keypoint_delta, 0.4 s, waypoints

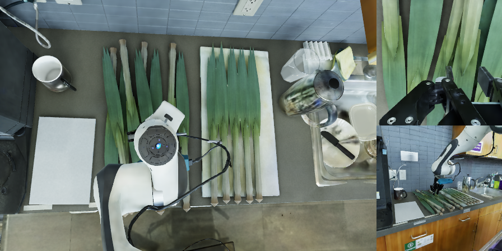R -2 796 126, -4 97 24, -98 0 -17, 38. Camera 998, 14 97 18, 99 -14 0

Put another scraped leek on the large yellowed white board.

R500534486505500499496499499
